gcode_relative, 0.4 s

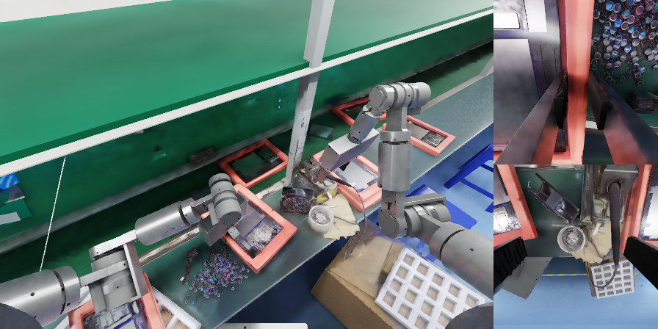R 577 -285 267, 12 8 -99, 54 -84 0, 96. L 449 65 70, 0 0 -100, -71 71 0, 18. Base. Camera 61 0 842, 69 0 -72, 0 -100 1

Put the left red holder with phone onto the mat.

T1 G91 G1 X-0.1 Y0.3 Z0.0
T2 G91 G1 X-13.8 Y-53.7 Z-19.1 A-0.1 B0.0 C-11.8 S0.0
